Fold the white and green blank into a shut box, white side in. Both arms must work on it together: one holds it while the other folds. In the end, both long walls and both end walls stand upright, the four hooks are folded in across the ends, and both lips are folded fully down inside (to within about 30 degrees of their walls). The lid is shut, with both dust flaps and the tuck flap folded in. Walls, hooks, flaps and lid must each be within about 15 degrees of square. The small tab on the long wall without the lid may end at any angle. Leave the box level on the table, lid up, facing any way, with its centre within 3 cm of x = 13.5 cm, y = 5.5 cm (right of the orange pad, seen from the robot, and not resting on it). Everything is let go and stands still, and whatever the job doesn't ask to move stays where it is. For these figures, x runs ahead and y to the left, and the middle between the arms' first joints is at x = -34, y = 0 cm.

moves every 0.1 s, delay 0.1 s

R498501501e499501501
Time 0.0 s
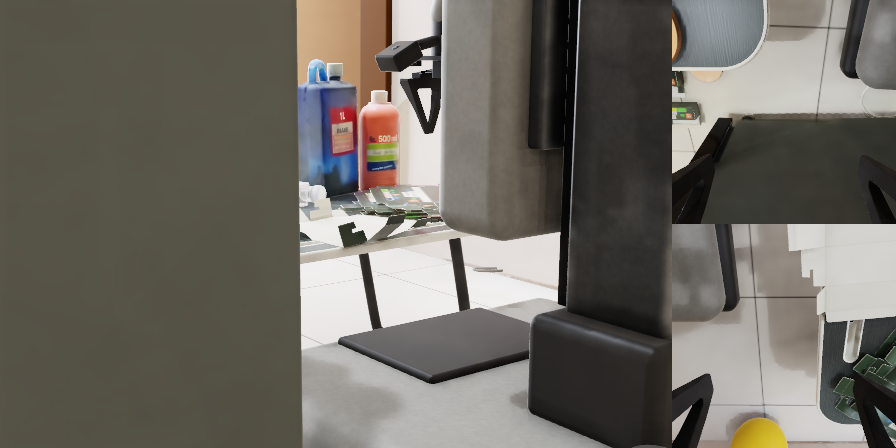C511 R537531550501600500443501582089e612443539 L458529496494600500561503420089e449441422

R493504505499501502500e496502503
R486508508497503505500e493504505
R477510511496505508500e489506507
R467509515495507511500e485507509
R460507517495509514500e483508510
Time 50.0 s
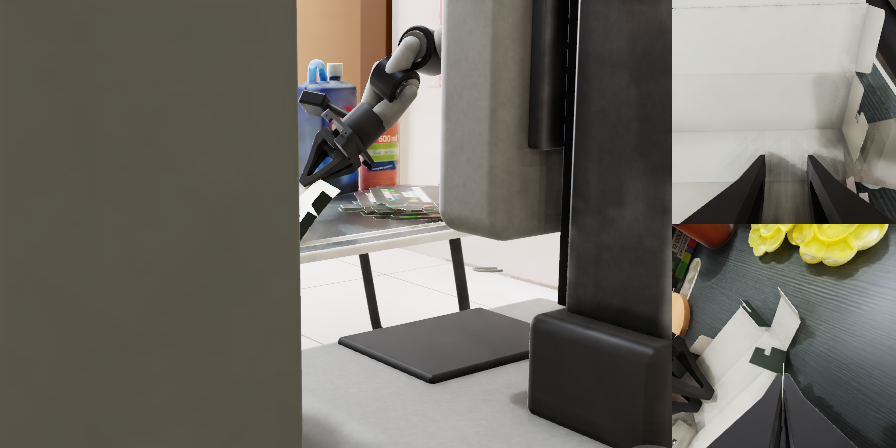C511 R488552587427567484531552579001e581477547 L482563551564575516521502402025e458478468

R503500497513488504499 L501507495
R502500497513488504499 L501507495
R502500497513489504499 L501507495
R501500497513489505499 L501507495
R502501498513489505499 L501507495
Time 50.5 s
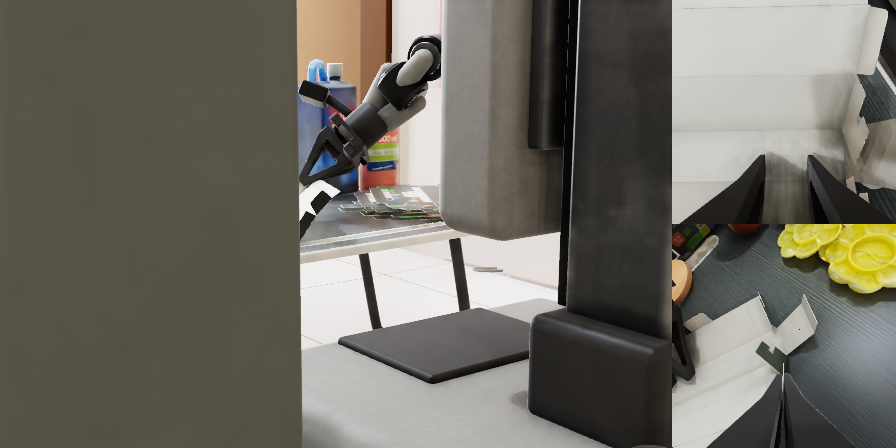C511 R487551586424564485508532594001e586477546 L482563551564575516521502402025e458478468

R503502498514489504499 L501507495
R503501498514489504499 L501507495
R502501498514489504499 L501506495
R502502497514490504499 L501507495
R502502498514490505499 L501507495
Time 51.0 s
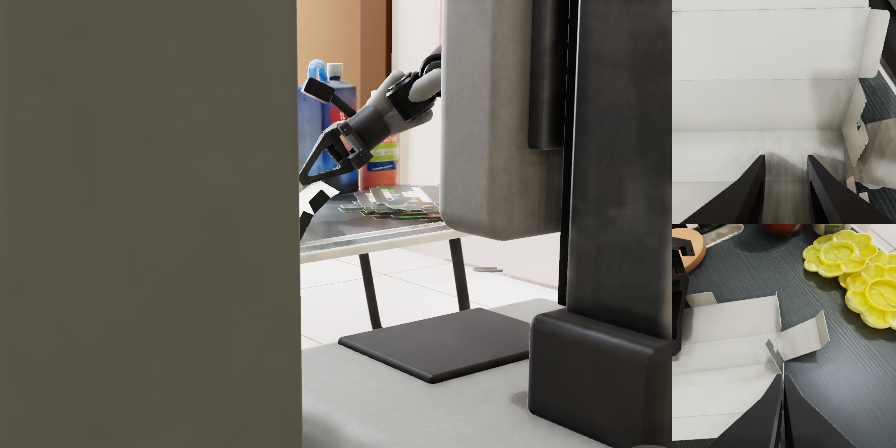C511 R487550584422560484485507599001e589477545 L482563551564575516521502402025e458478468

R502502499507494503499 L501507495
R502503499 L501507495
R502503499 L501507495
R503504499 L501506495
R503503500 L501507495
R502503499 L501507495
R502503499 L501506495
R501503499 L501506495
R501502499 L501507495
R501502500 L501506495
R501502500 L501506495
R501502500 L501507495
R501502500 L502506495
L501506495
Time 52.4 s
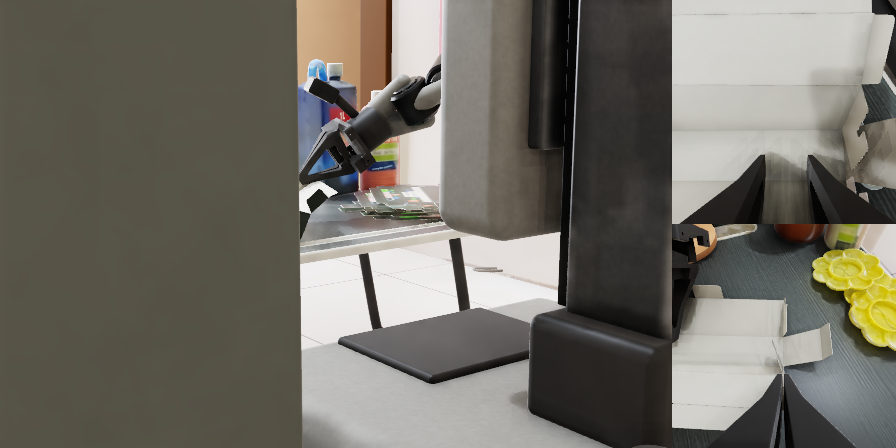C511 R487550584420558484477497597001e589478545 L482563551564575516521502402026e459478468

L501506495
L502506495
R501501501501501499533 L502506495
R501501501501501499533 L502506496
R499499500500500500524 L502506496
R499498500500500501506 L502506495
R498497500 L501506495
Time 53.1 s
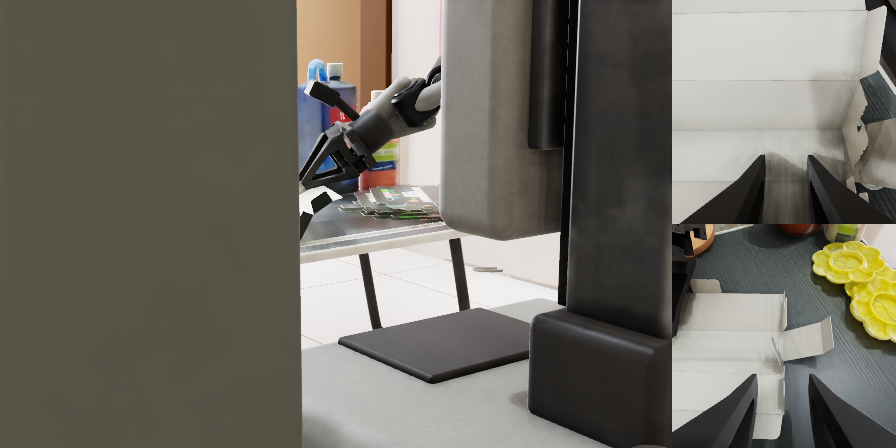C511 R488551584421559484478497598032e589478545 L482563551564575516521502402026e459478468

R499497500 L501506495
R499498501 L502506496
R493497498500499492500 L502506496
R486496495499499484500 L501506495
R478494494501499482500 L501507495
R476493496504498483500 L501506495
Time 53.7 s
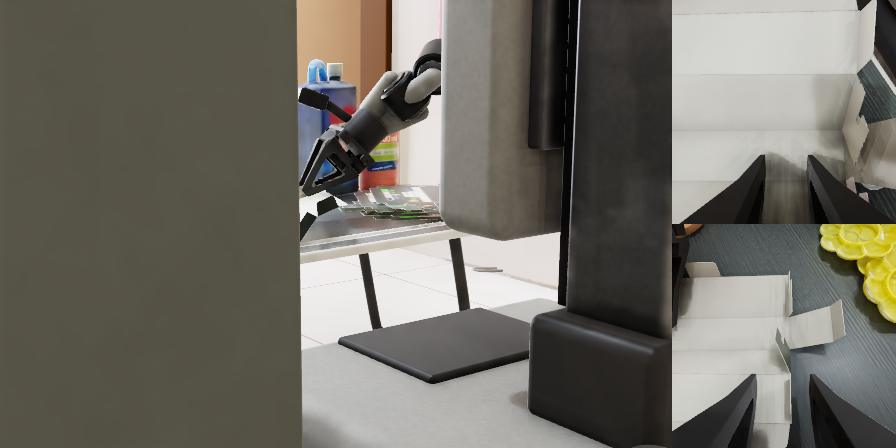C511 R487553583431571484479502598033e585475546 L482563551564575516521502402026e459478468

R483502497505498482500 L501506495
R488509499505499481500 L501507495
R491511499503500486500 L502506495
R490510497501499491500 L501506495
R495506499501499496500 L501506495
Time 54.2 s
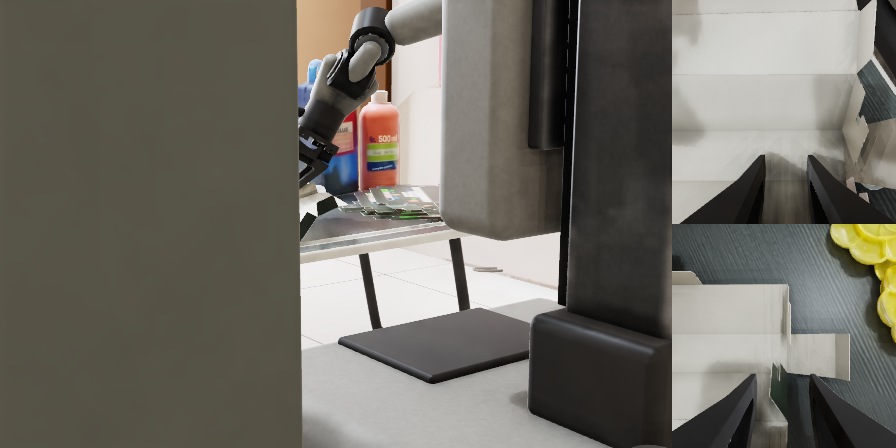C511 R480556582453588488479501598033e571471547 L482563551564575516521502402026e459478468

R499502499 L502506496
R501500500500500499466 L502506496
R501500501500500499466 L501506495
R501500501500500499480 L500507495
L501507495
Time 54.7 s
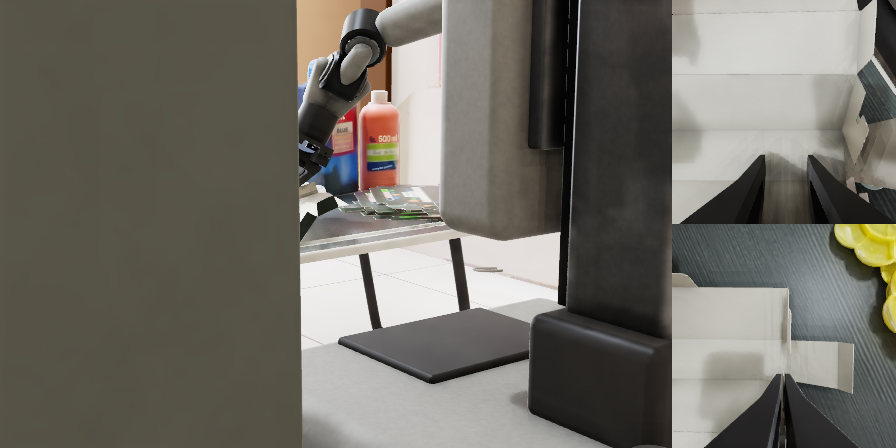C511 R479557582455589489478501598002e568472547 L482563551564575516521502402026e459478468

L501506495
L500506495
R500500499500500500529 L501506495
R500499499500500500529 L501506495
R500500500500500500521 L501506495
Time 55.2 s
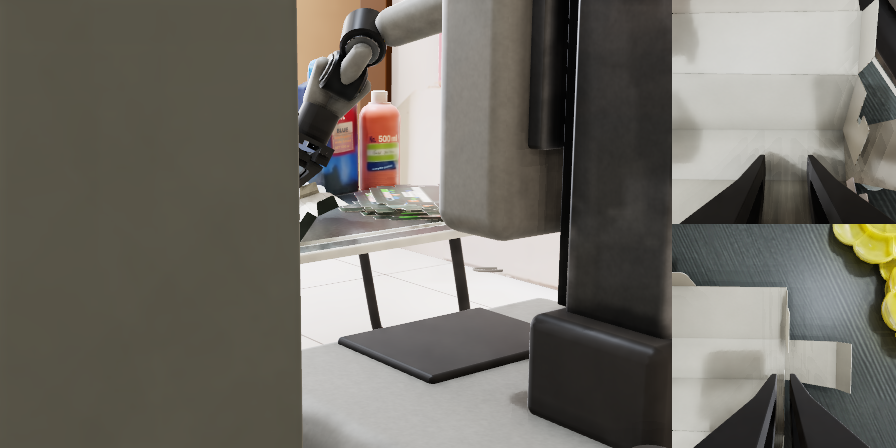C511 R479557582456589489478501598017e568472547 L482563551564575516521502402026e459478468

L502506496
L502506496
L501506495
L500507495
R503493501 L501506495
R507486501 L501507495
R511478504500501502500 L501507495
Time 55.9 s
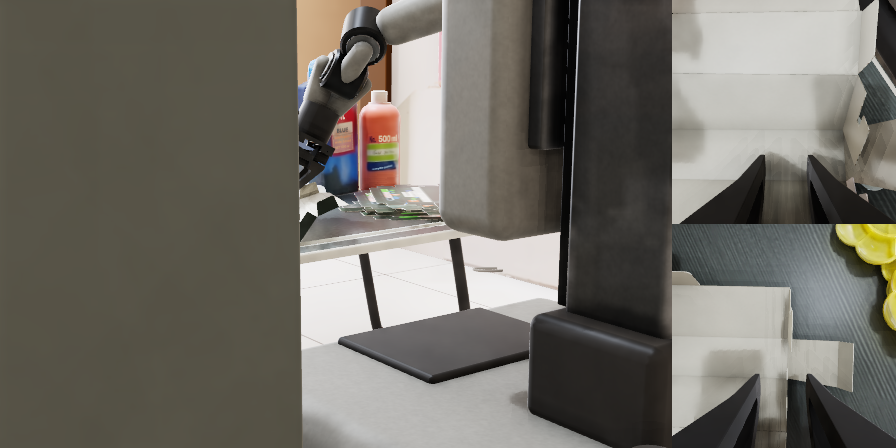C511 R480555581456589489477501597029e569471547 L482563551564575516521502402026e459478468

R515475505499501504500 L501506495
R524476502499501506500 L500507495
R531478499499501508500 L501507495
R528489498500501506500 L501506495
R521499501500501503500 L500507495
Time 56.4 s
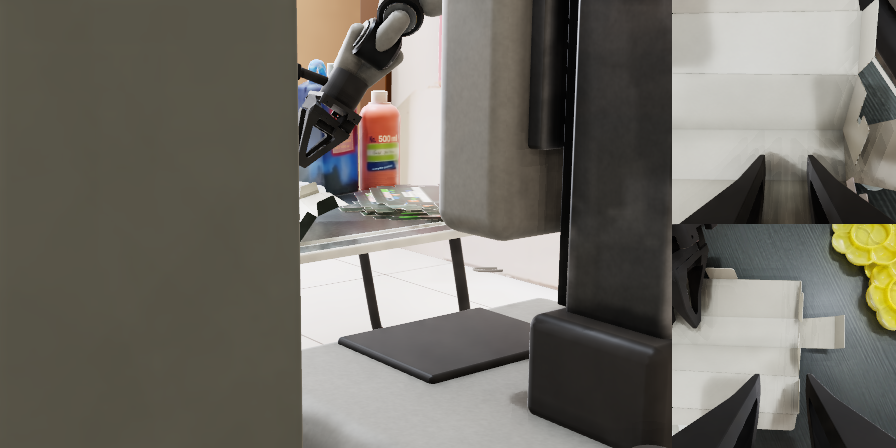C511 R488543581448584487477501597029e583464549 L482563551564575516521502402026e459478468

R513505496499501502500 L501507495
R508503494 L501506495
R506500496500500503500 L500507494
R506500499 L501506495
R507503499 L501506495
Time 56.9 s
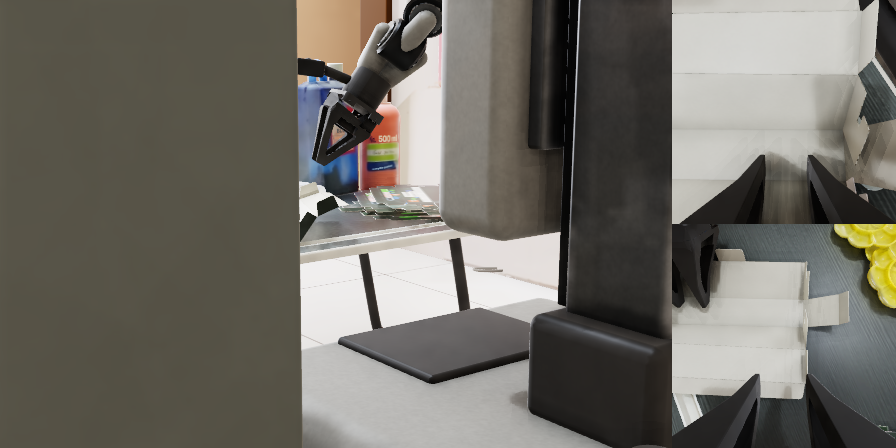C511 R494543580445582487477500597029e590462548 L482563551564575516521502402026e459478468

R505502498499501502500 L501506495
R505501497 L502506495
R504501498 L502506496
R502501499513482504500 L502506496
R499501499525463507500 L501506495
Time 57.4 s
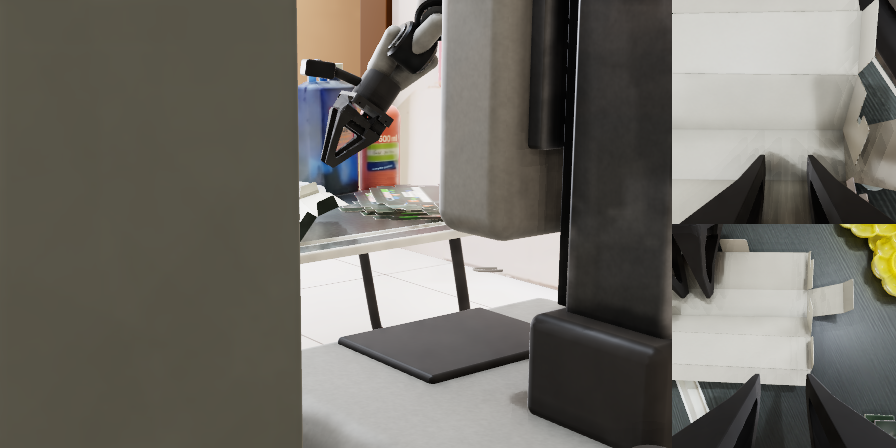C511 R496543580443581487473497596029e593462548 L482563551564575516521502402026e459478468

R503502499530456506500 L500506495
R504502502531458506500 L501506495
R503502500530458506500 L501506495
R501502500530458506500 L502506495
R497499500530457507500 L502506496
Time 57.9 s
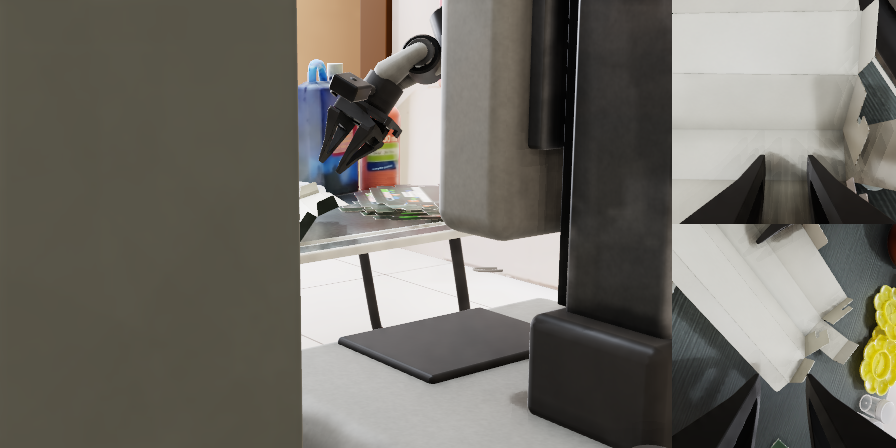C511 R498545579445582486420453537029e593462548 L482563551564575516521502402026e459478468

R496497500530457508500 L502506496
R496498500517475505500 L501506495
R497498499504493502500 L501506495
R498498499 L501506495
R498498499 L502506495
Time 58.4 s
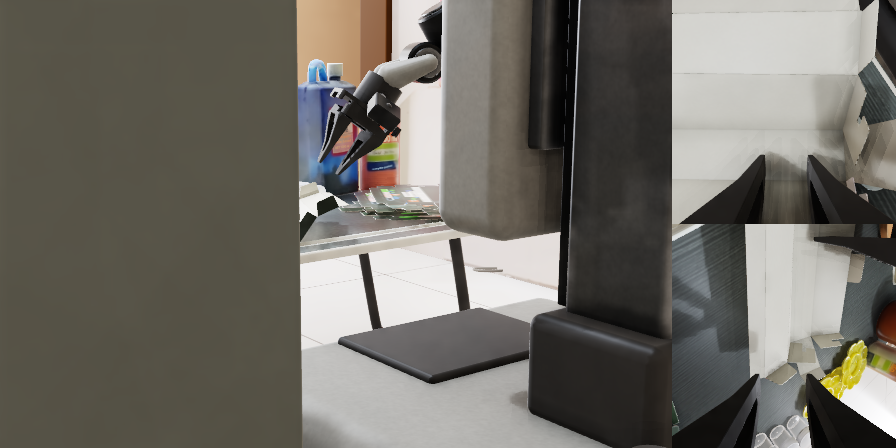C511 R497545579445582487419443482029e589464548 L482563551564575516521502402026e459478468

R498498499 L502506496
L502506496
L501506495
L500506495
L501506495
L501506495
R503504501500502509505 L501506495
R507508502499504517505 L502506495
R517518504499506518500 L502506496
R521523503499506516500 L502506496
R510520501499505516500 L502506495
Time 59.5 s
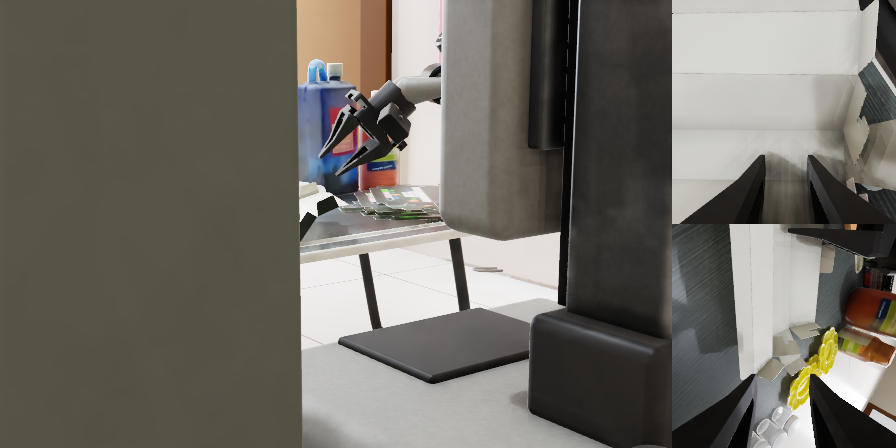C511 R498545579426566488435425486033e592468547 L482563551564575516521502402026e459478468

R500516502499505516500 L501506495
R498511501500503510500 L501506495
R495509497500501503500e502518494 L502506495
R495507499e502516495 L502506495
R494507496 L502506496
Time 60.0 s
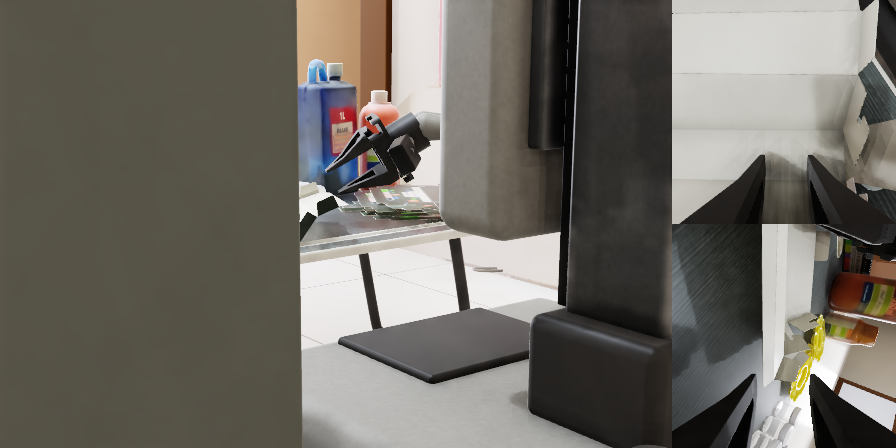C511 R499549581414551493449414489033e594478544 L482563551564575516521502402026e459478468

R495510493 L502506496
R497509495 L502506495
R498508497 L501506495
R498508498e501512495 L501506495
R498508498e502514494 L502506496
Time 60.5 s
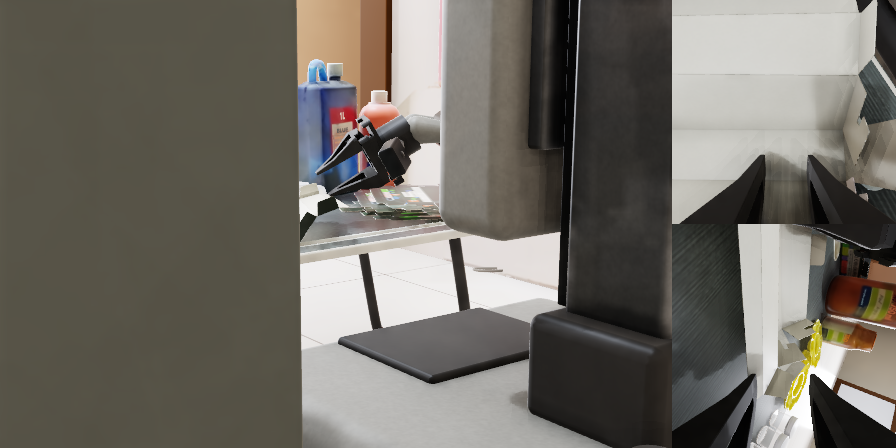C511 R495551580414551492450414489033e593481544 L482563551564575516521502402026e459478468

R500508495 L502506495
R500508493 L501506495
R501506497500500498466 L501506495
R501505497500500498466 L502506496
R502504498500500499481 L502506495
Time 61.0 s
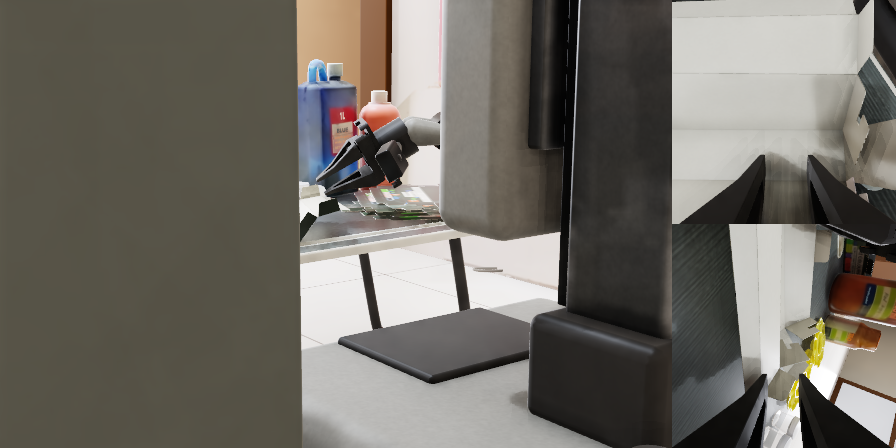C511 R495551580415551493449414489010e593484542 L482563551564575516521502402026e459478468

R502504498 L501506495
R502504499 L502506495
R501503500 L502506496
L502506496
L501506495
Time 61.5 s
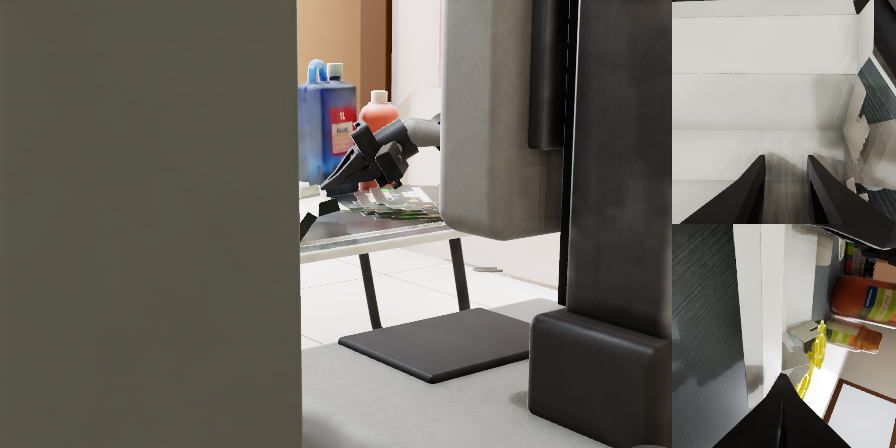C511 R495552580415552492449415489000e594484542 L482563551564575516521502402026e459478468

L501507495
L501506495
L501506495
L501506495
L502506495
L502506495
R508494501500500498500 L502506496
R517488503501501496500 L502506496
R519492506501501495500 L502506495
R515496510502501495500 L501506495
R509502506501501497540 L501506495
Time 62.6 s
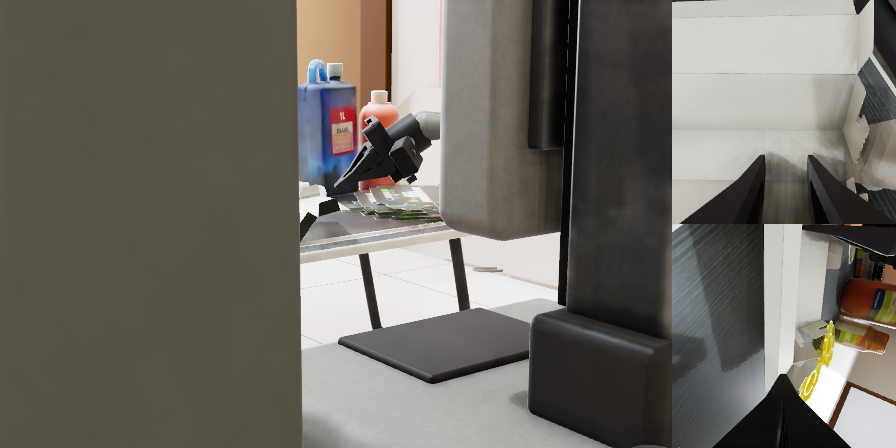C511 R501551580418557493444418489000e598481542 L482563551564575516521502402026e459478468

R505504502500500499540 L502506495
R500505501500500500531 L502506496
R496504500500500501510e498511497 L502506496
R491503497e497512496 L501506495
R493504497 L501506495
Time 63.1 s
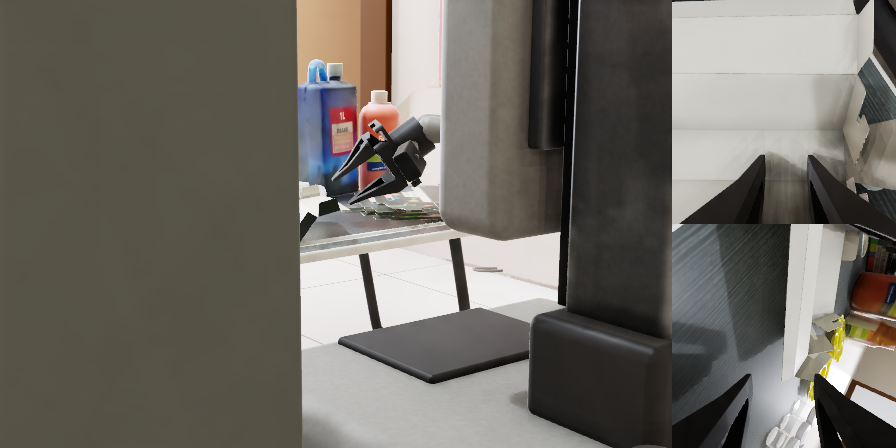C511 R502554581419558494443419489039e597482542 L482563551564575516521502402026e459478468

R493503497 L501506495
R496504499 L502506495
R497502500 L502506495
R496501499 L502506496
R495501500 L502506496
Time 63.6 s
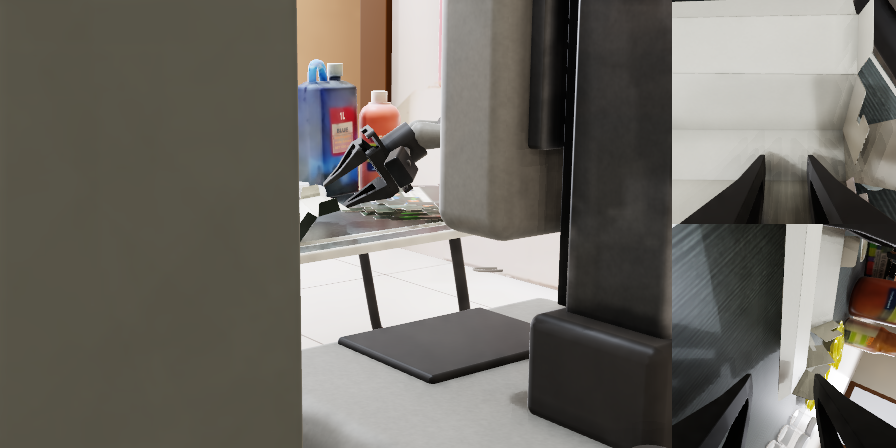C511 R499555580418557493443418489039e595484542 L482563551564575516521502402026e459478468

R497501500 L502506495
L500507495
R500499502 L501506495
L501506495
L501507495
L502506495
L501506495
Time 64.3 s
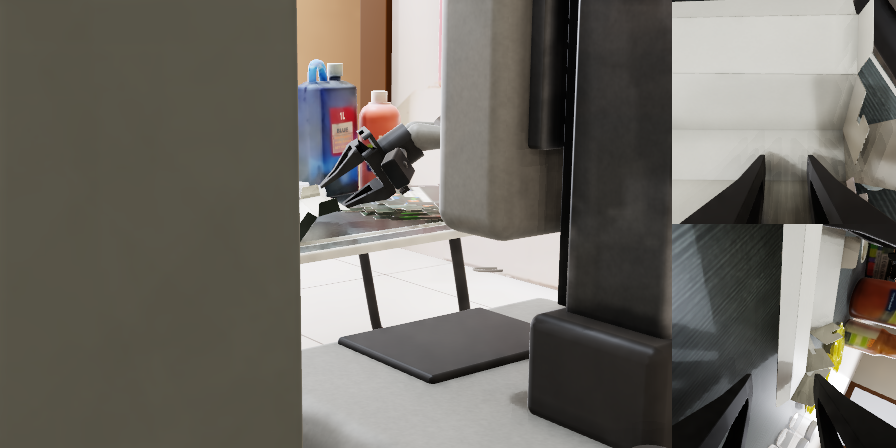C511 R498556580419558493443418489039e595485542 L482563551564575516521502402026e459478468

L501506495
L502506496
R498498500 L502506495
R497496499 L501506495
R494492499500500500489 L501506495
R493490498500500500489 L502506496
R495492500500501501466 L502506495
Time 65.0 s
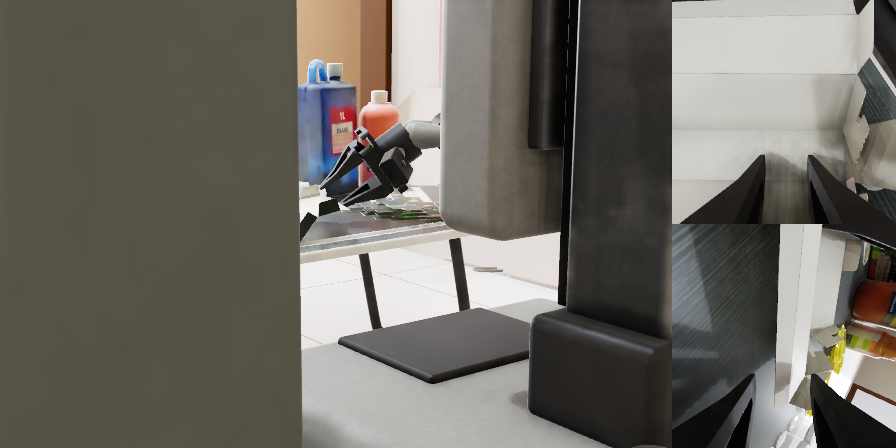C511 R497555579419559493442419488031e595485542 L482563551564575516521502402026e459478468

R498496502500501501472 L501506495
R500499501500501500486 L501506495
R499499500500500500495 L502506496
R500499500500500500495 L502506496
R499499500500500501495 L501506495
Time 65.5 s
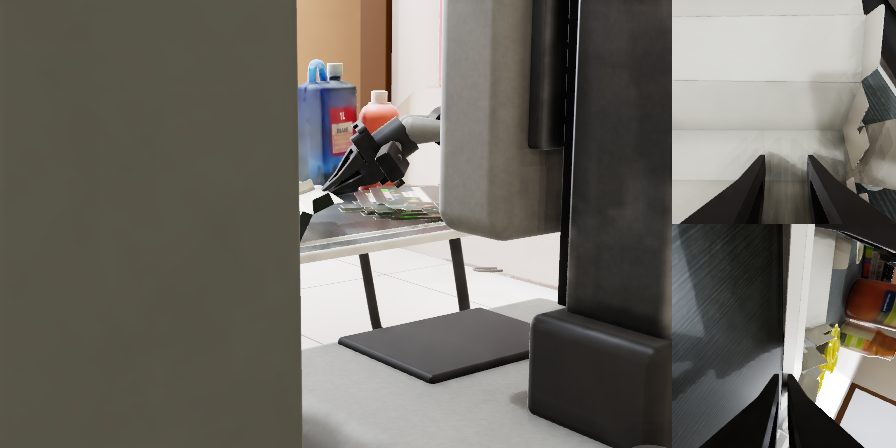C511 R496553579419558493443419488005e595484542 L482563551564575516521502402026e459478468

L500506495
L501506495
L502506495
L502506496
L502506496
L501506495
L501507495
L501506495
R501501500502500492496 L501506495
R503502501503500484496 L501506495
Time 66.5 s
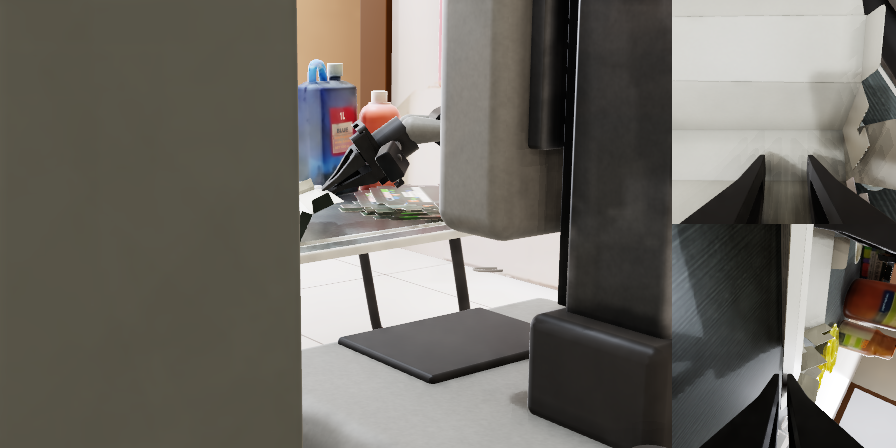C511 R496554579420559493441420488005e595483542 L482563551564575516521502402026e459478468

R502501501504500481496 L502506495
R502500501504500482496 L502506495
R502501501504500481496 L502506496
R502501501504499481496 L502506496
R500501501504499481496 L501506495
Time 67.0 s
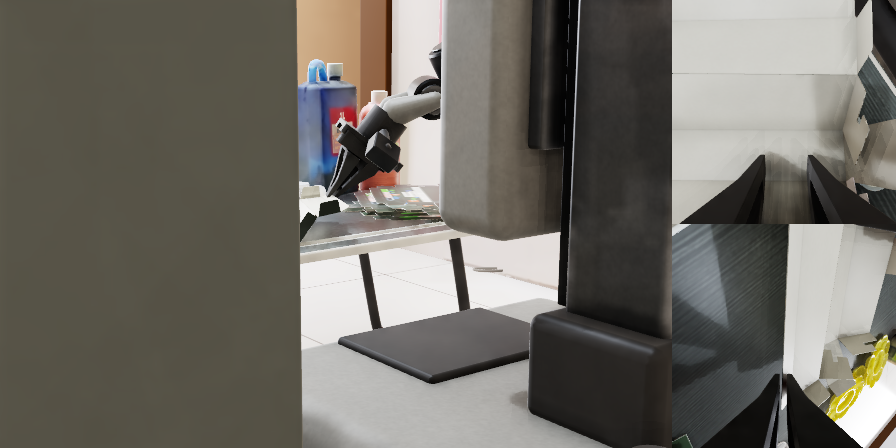C511 R498556580443582498419444484004e593477545 L482563551564575516521503402026e459478468

R498500501504500482496 L501507495
R497500501504500482496 L501506495
R498501500504500482497 L501506495
R498502500504500482497 L501506495
R497502500504500482497 L501506495
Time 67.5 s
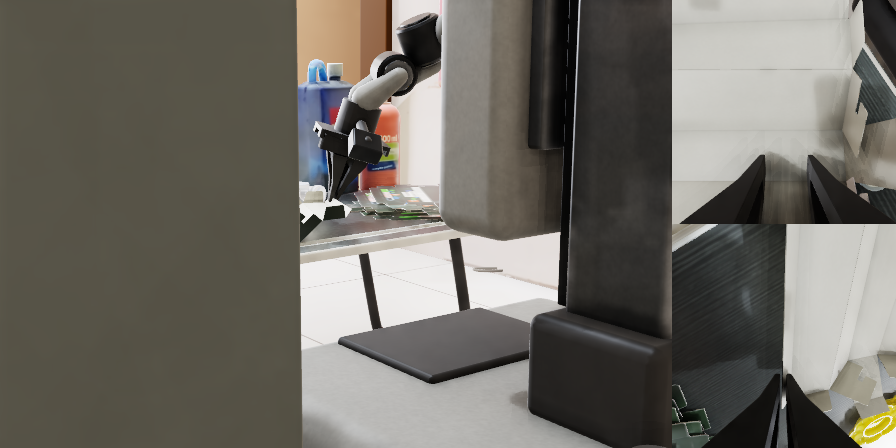C511 R499557580473596505405475481004e586474547 L482563551564575516521503402026e459478468

R497502499504500481497 L502506495
R496502499504500481497 L502506496
R496500499502499490497 L502506496
R496498499 L501506495
R498499500 L501507495
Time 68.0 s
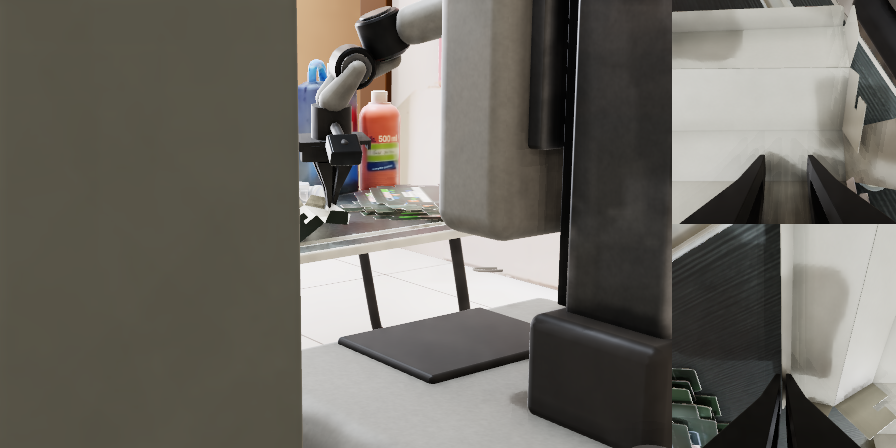C511 R498559580500599510402502481003e575473547 L482563551564575516521503402026e459478468

R498499500 L501506495
R498498500 L501506495
R498498500 L501506495
L502506495
L502506495
R499500499501500496497 L502506496
R499501499501500492497 L502506496
R497500499502500491497 L501506495
R497500499502500491497 L500507495
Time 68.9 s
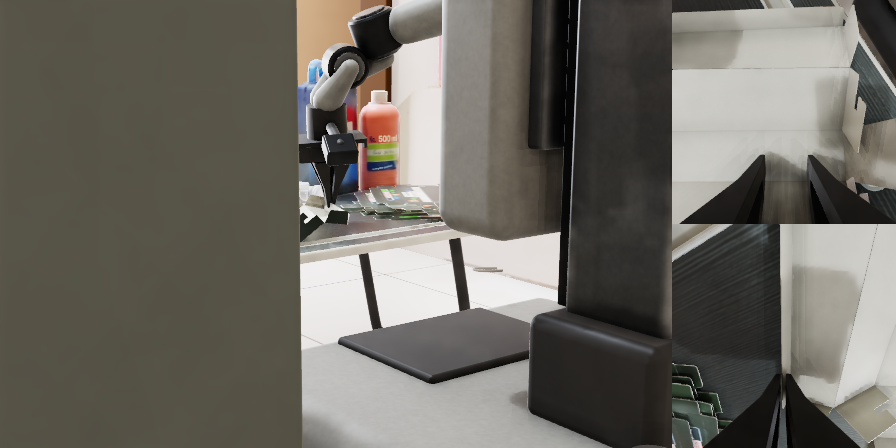C511 R498559580506599511402508481003e573473547 L482563551564575516521503402026e459478468

R498500499501500495497 L501506495
R498500498 L501506495
L501506495
L502506495
R499501499500500499517 L502506495
R500501499500500499517 L502506495
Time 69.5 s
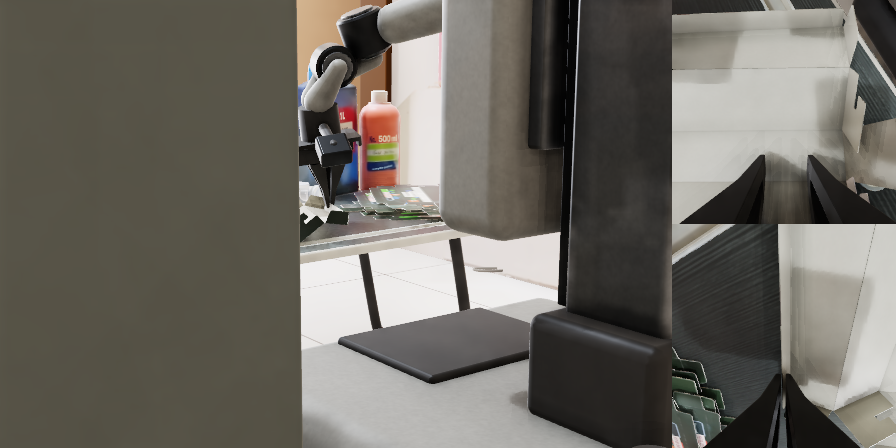C511 R498559580512599512403514481004e569473547 L482563551564575516521503402026e459478468

R499500499500500500514 L502506496
R502500501 L502506496
R503501501 L501506495
R502501501 L500507495
L501506495
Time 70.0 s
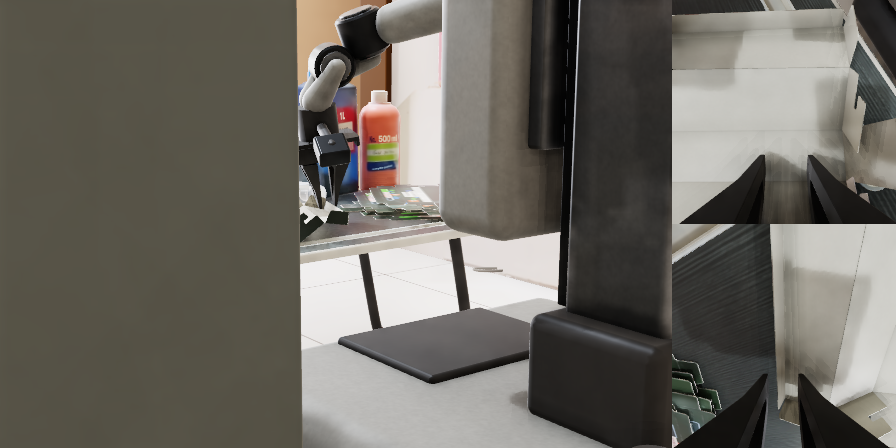C511 R497559580511599512403514481019e569473547 L482563551564575516521503402026e459478468

R499490500 L501506495
R498480500 L501506495
R503477502497500507500 L502506495
R510480503494499514500 L502506495
R522491506492500516500 L502506496
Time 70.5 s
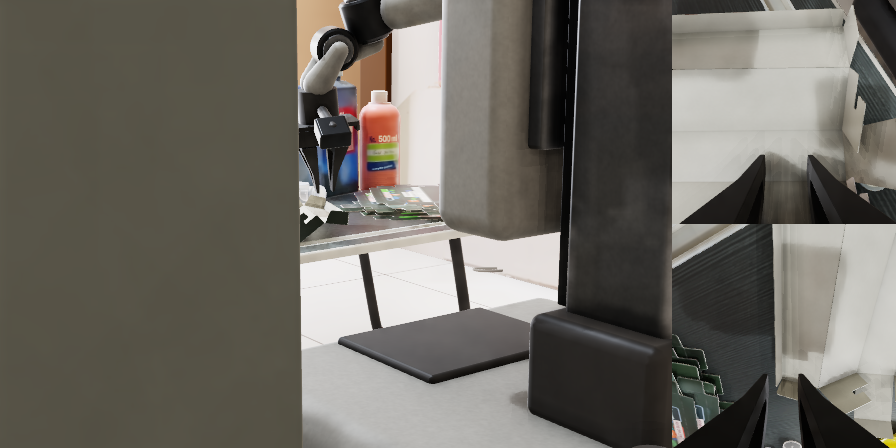C511 R497552579505599510403507478019e574470548 L482563551564575516521503402026e459478468

R528497508491501516500 L502506495
R519501503492523510500 L501506495
R508502500492545504500 L501506495
R500501495491552501500 L502506496
R502503495491552500500e505502498 L502506496
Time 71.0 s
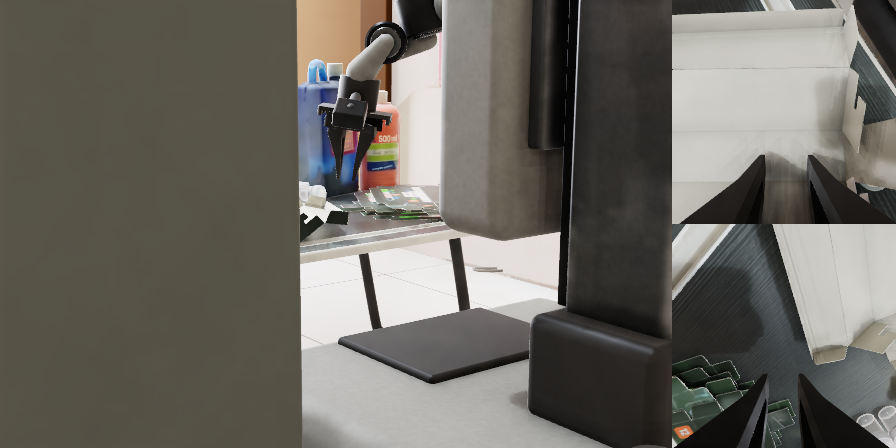C511 R503549582486599502403486520019e588469548 L482563551564575516521503402026e459478468

R505504497491553499500e498504499 L501506495
R501501499492552500500 L500507495
R495497499493552502500 L501506495
R493498497492552502500 L501506495
R496512492491530505500 L501506495
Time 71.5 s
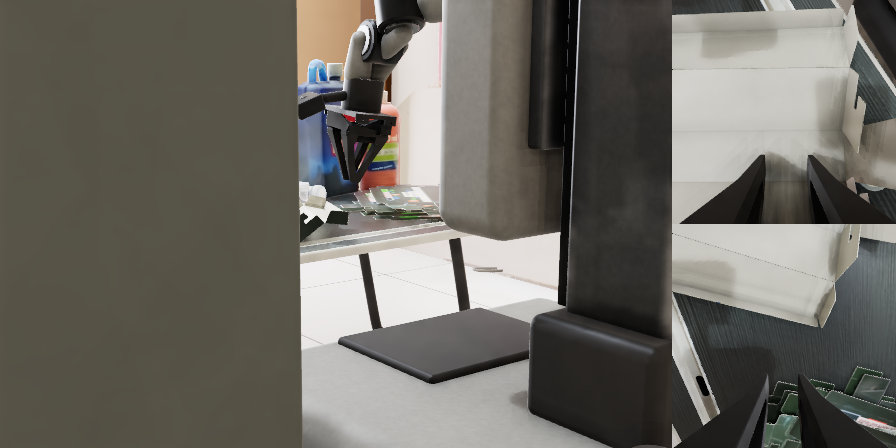C511 R505549582487599501463494593019e587474547 L482563551564575516521503402026e459478468

R496521489493507509500 L502506495
R502524491495500508500 L502506495
R504520495496500506500 L502506496
R499512497497500506500 L502506496
R499507498499500504500 L501506495
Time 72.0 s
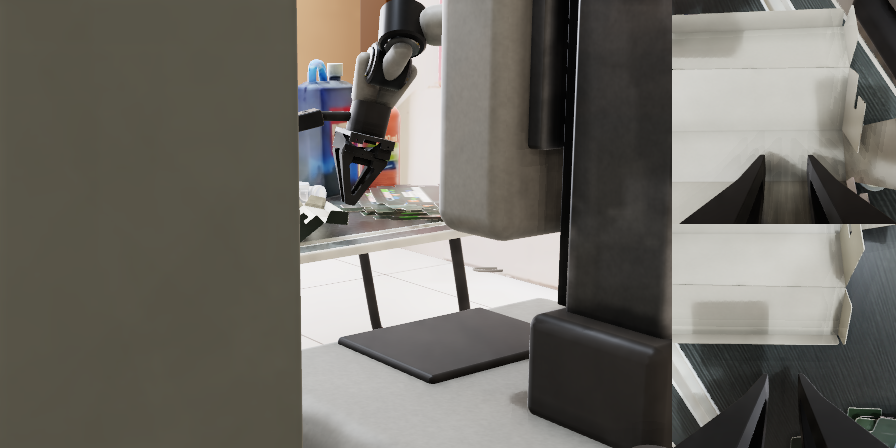C511 R504558579476597494478501598019e588484543 L482563551564575516521503402026e459478468

R499506499499500504500 L501506495
R497506499498500506500e506504497 L501506495
R498506501498501507500 L501506495
R500506501499501506500 L502506495
R501507501499501505500 L502506495
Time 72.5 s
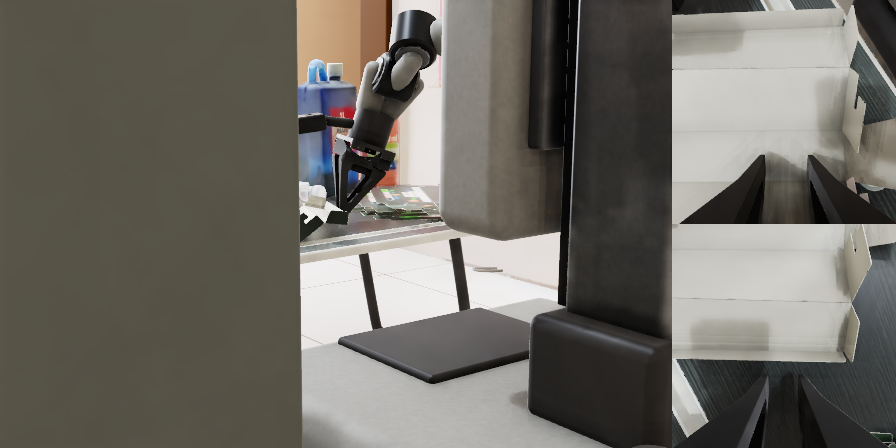C511 R503560578467594491478501597019e591487542 L482563551564575516521503402026e459478468

R499507499498500506500 L502506496
R498505500499500505500 L502506496
R500503501 L501506495
L501507495
L501506495
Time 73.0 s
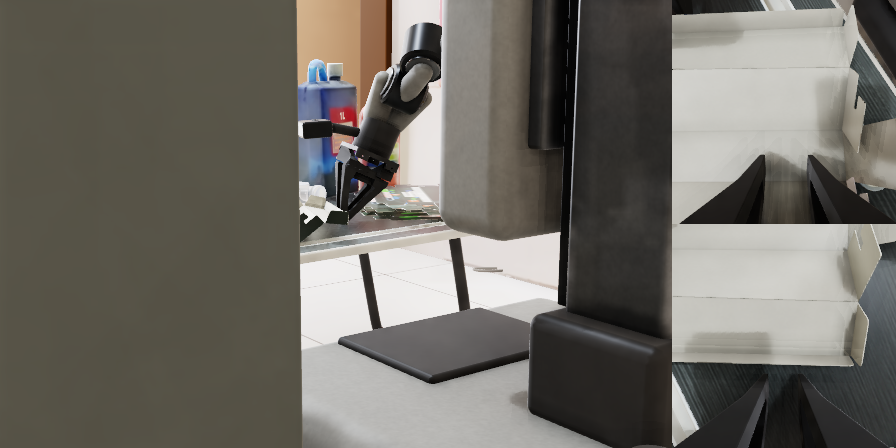C511 R502562577461592490477501597019e593489540 L482563551564575516521503402026e459478468

L501506495
L501506495
L501506495
L501506495
L502506495
R493501500 L502506496
R486503499500501500500 L502506496
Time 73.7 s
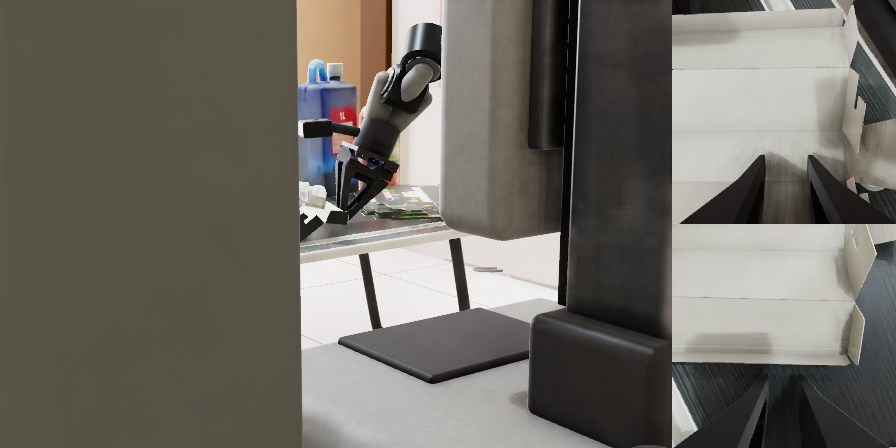C511 R502563578461591490478501598019e592489540 L482563551564575516521503402026e459478468

R483502498 L501506495
R485499498 L500507495
R490494497 L501506495
R489487496 L501506495
R488483495 L501506495
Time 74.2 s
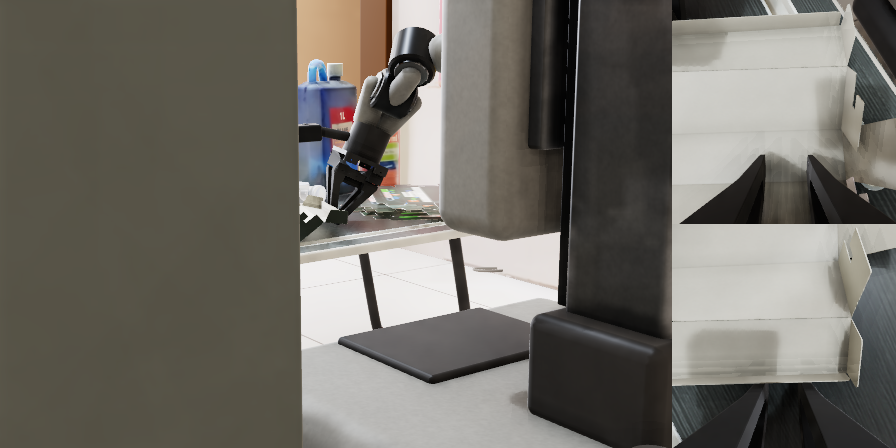C511 R499563578461592490480502598019e589490540 L482563551564575516521503402025e459478468

R486481495 L502506495
R485482495 L502506495
R485484494 L502506495
R486487493 L502506495
R485487493 L502506495
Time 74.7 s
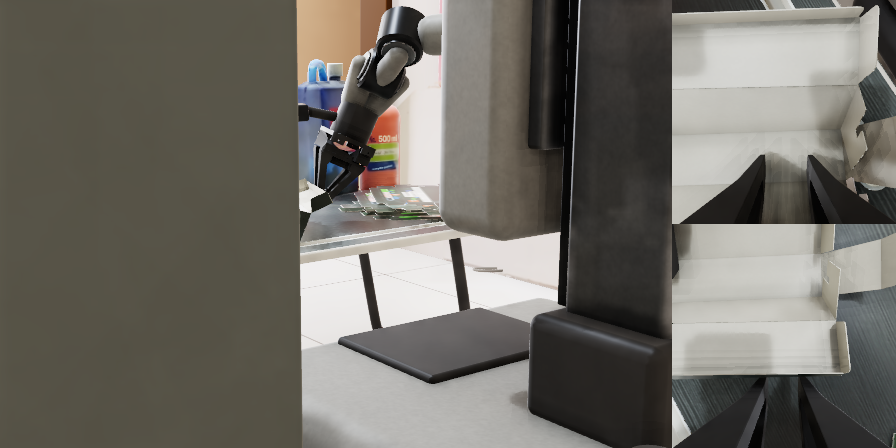C511 R494556578461592492480500598019e586489541 L482563551564575516521503402025e459478468

R484489492 L502506496
R483490493 L502506495
R486491494 L501506495
R489491495 L501506495
R489492495 L502506495
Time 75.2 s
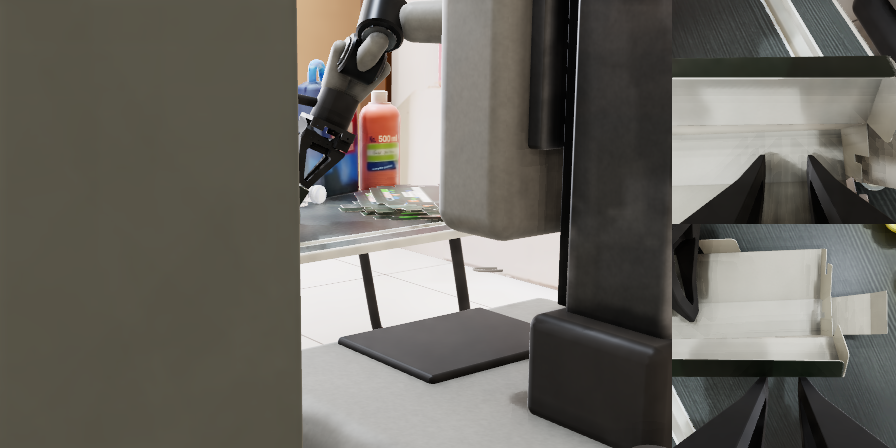C511 R487551576460591491479501598019e581488542 L482563551564575516521503402025e459478468

R488493495 L502506495
R488496495 L502506495
R490498495 L502506495
R492498496 L502506495
R495498497 L502506496
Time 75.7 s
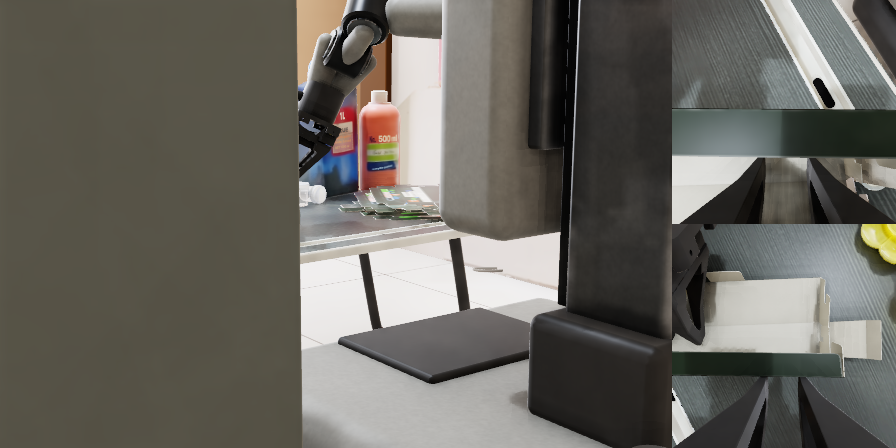C511 R482549574459591490479501598019e578487543 L482563551564575516521503402025e459478468

R496499497 L502506495
R495500497 L501506495
R494501497 L501506495
R493501496 L502506495
R495500497 L502506495
